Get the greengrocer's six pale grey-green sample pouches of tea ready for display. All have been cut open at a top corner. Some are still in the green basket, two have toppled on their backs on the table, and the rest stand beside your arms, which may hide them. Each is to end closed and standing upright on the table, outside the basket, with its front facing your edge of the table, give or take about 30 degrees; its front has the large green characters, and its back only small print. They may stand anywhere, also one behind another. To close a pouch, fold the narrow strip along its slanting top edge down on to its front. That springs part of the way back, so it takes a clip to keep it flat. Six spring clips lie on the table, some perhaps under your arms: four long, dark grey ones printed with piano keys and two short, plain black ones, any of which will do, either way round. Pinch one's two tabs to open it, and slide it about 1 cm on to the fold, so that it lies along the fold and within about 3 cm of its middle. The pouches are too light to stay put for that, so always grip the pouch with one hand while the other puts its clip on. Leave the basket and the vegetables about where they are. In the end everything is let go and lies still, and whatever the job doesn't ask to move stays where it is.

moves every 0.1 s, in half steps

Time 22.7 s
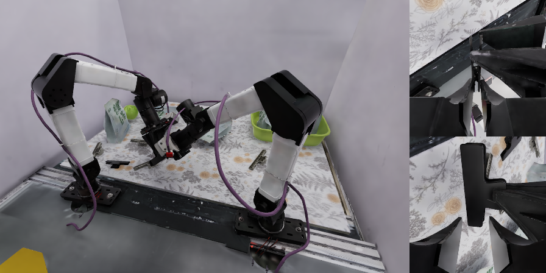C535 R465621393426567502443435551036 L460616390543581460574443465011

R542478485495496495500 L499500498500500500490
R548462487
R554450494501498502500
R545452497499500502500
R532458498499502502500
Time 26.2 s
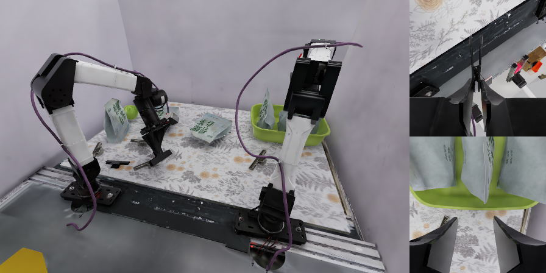C535 R599592441511581557598501480048 L460616389543581460574443465011

R518492506503506495500
R509496504
hold
hold
hold
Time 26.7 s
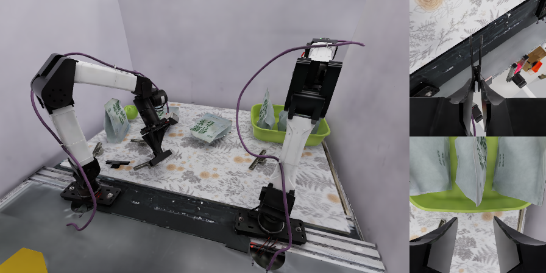C535 R601592441514580558597499477048 L460616389543581460574443465011

R496500499
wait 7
R505506513502504499500
R513510526504510499500
R517526541504510499500
R520542551504506499500
R517546547
R508540539502500499500
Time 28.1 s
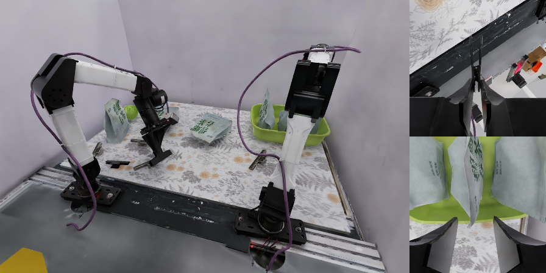C535 R604598447516580557596500473048 L460616389543581460574443465011

R503526528
R499522519499500498500
R497518511
R496518507
R495516505
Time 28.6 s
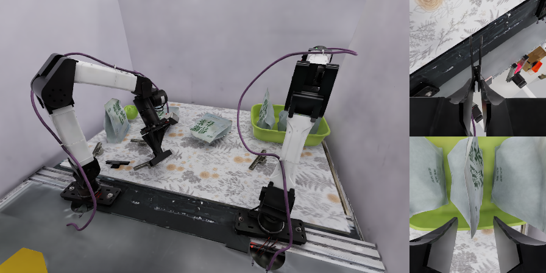C535 R604599449517579559596499473048 L460616389543581460574443465011

R497518503
R496518501
R494518502
R494518502
R496512501
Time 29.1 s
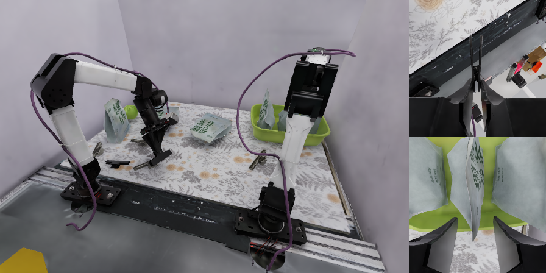C535 R604601450517580558596499473048 L460616389543581460574443465011

R500508500
R502502499
hold
hold
hold
R502498499501500502460
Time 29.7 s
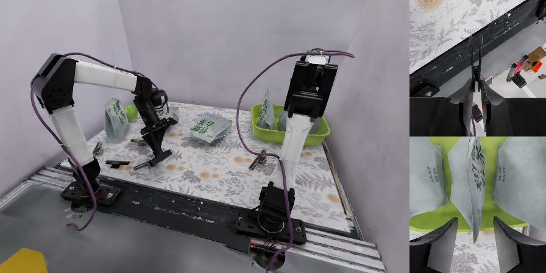C535 R604601450517580557596499473043 L460616389543581460574443465011

R502498499501500502460
R502498499501500502462
R500498500500500500492
R498496501
R498496501
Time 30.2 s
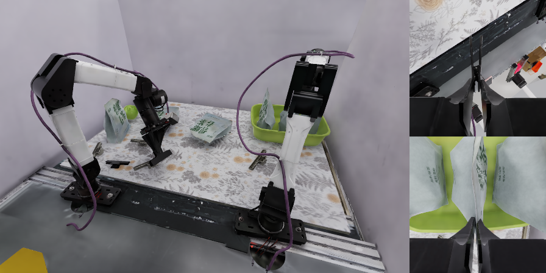C535 R604602450517580557596499473001 L460616389543581460574443465011

hold
R500496500
R496490491495500503500 L499502513507494502490
R491486482489500507500 L500504523514488507490
R491458482489500507500 L498500538525478508490
R491436482491500504500 L497494550533470508490
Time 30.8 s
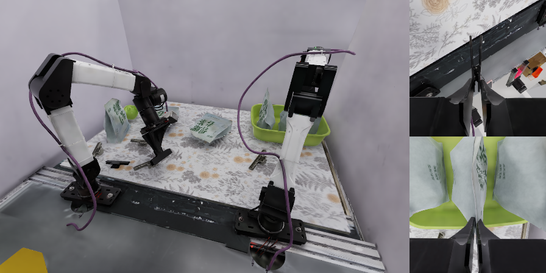C535 R604599449516582554596499473001 L460616391543584466577447465011

R494404493506500498500 L496486557539466506490
R498388499516500492500 L498482563540462504490
R500380500525496485500 L498480565538460502490
R505374505529492478500 L498480565536460503490
R486352510534474458500 L499476566535458499490
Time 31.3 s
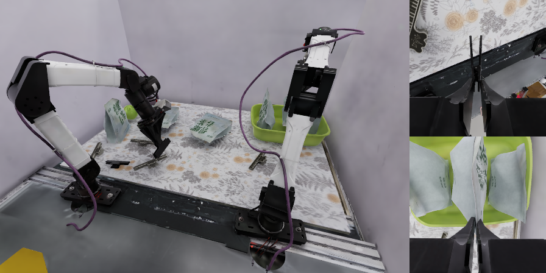C535 R605582451520576562596497474001 L459611399546588493583454470011

R466324511537454437500 L497472569536456497490
R443300505539446421500 L495468569536456495490
R428274500547442413500 L496462571535454493490
R420266496551444412500 L496458573535454491490
R423272491554446414500 L495456574534454489490
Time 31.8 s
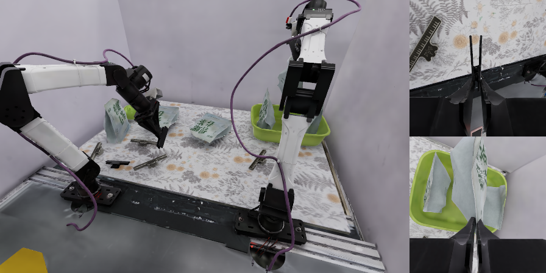C535 R593556452520556580594465501001 L458604406548585519587455480011

R417288499556446413500 L492452572533452485490
R403306509556446415500 L490448573533452483490
R376334524556440421500 L488442571534452481490
R359348537557436427500 L486438572534452479490
R348376544556436438500 L485436570534452479490
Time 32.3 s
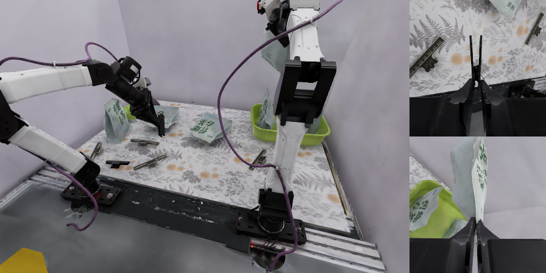C535 R572536456505532595569430520000 L456596412550576542585448492011

R343398547554436445500 L483432571531452477490
R340420544552438453500 L481430569531452475490
R341432540549438460500 L480428565530452473490
R340440530551440466500 L475424562532452471490
R341444523550442470500 L473418561531452469490
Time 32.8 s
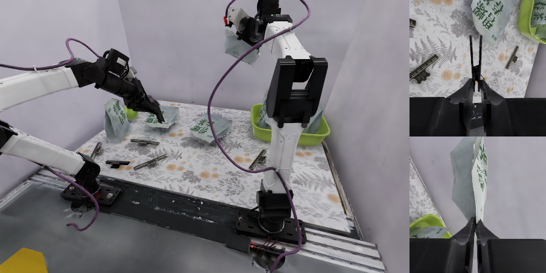C535 R545537466476523594545416531000 L453586417548564560579439502011

R341458517549442475500 L472416559531452467490
R340468511548444479500 L470414558531454467490
R342480504547444482500 L466416552528454466490
R343494500543446483500 L461414549528454466490
R343502494543446484500 L458410546530454463490
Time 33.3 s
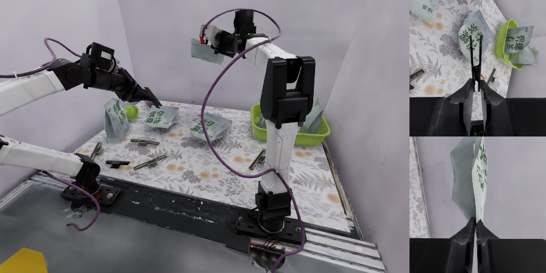C535 R513545469445515582523408532000 L448573421543546578565425509011

R344508487542446487500 L455410543529456461490
R346514474543446489500 L452410539529456459490
R350514463543446491500 L449408536529456459490
R352510450546446492500 L448408532526458458490
R354508441546446494500 L447408528526460458490
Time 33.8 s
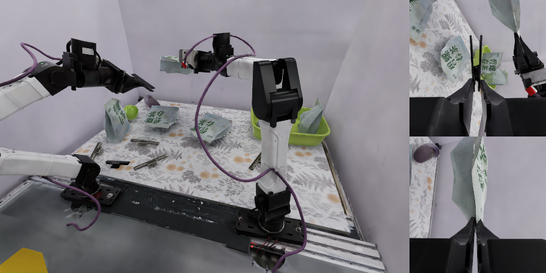C535 R485559465423513562507405529000 L440561422534527590546412509011

R359512429545448497500 L444408523528460457490
R366518422543448499500 L441410518528462457490
R387518422539454500500 L444420515525466460490
R405514430535460501500 L449426511522470465490
R431500444530470503500 L460440513518476473490
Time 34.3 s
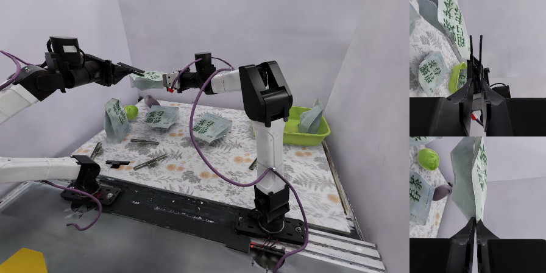C535 R462571453409511540497402521000 L433551422525512596527404505011

R451490455528478503500 L466450513515480478490
R469482467524486504500 L474460513512484484490
R479480476520490505500 L478466512511486487490
R487480483518492504500 L483470513512488491490
R490476486516494504500 L485472512510488491490
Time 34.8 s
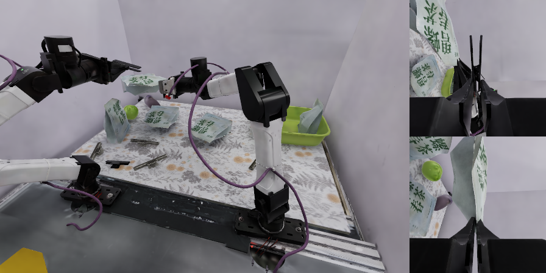C535 R457573449407510535496402517000 L431549421522509597522402504011

R493476487516494504500 L487472514510488491490
R493476487516494504500 L487470514510488491490
R493476487516494504500 L488474511509490494490
R493476487516494504500 L494480510507494496490
R493478489514496505500 L498490507
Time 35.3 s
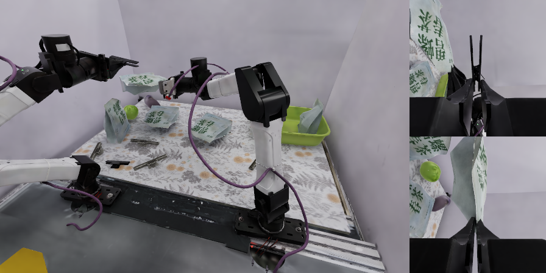C535 R457573448406509534496401515000 L429545423518503598518402500011

R496480491511496503500 L499496504
R497482495507498504500 L501502504
R501486498 L502506501
R502490499 L504504499
R502496499 L503504497
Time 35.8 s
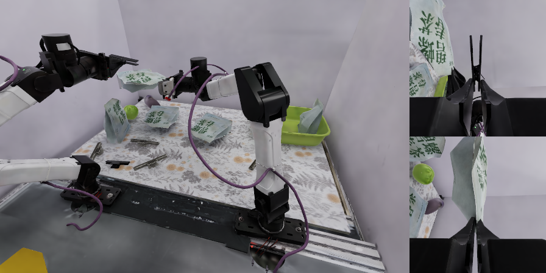C535 R456570447405506532498401510000 L429545423517503599517402500011

L501502498
L501504498
L501502498
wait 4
L496518499495494489490
L489532499494486477490
L494572491489482468490
L498596484487482458490
L507608478489486459490
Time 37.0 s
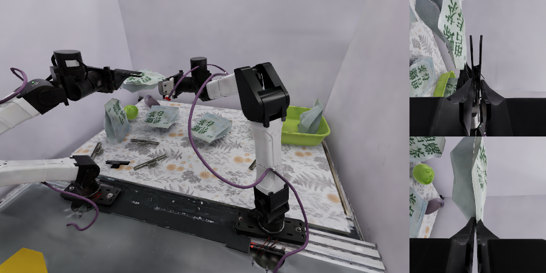C535 R456571447405506532498401510000 L431558421515509598508401508011

L510606475493490458490
L516580483499498471490
L519554495501504481490
L511516518505502486490
L508500531505500488490
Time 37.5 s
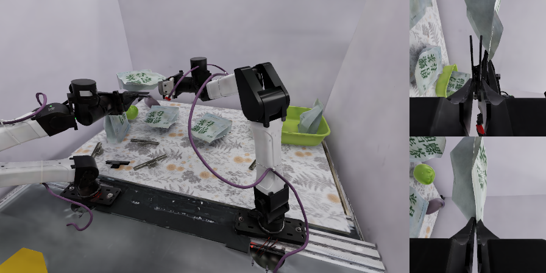C535 R456571447405506532497401511000 L434574420517511598499401511011

L505492534504500493490
L511494532501502498490
L512492524499504502490
L508484516501502502490
L506468509
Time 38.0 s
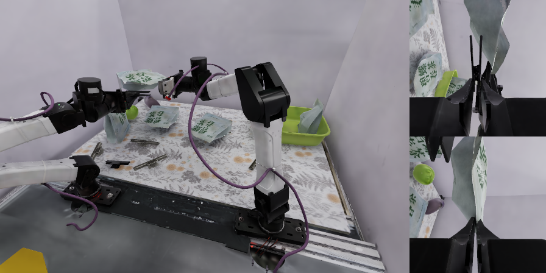C535 R456570447405506532498401510000 L434576425515514598499401514011

L503450505505502497490
L502440506505502497490
L502444506
L504454509504504499490
L505462511
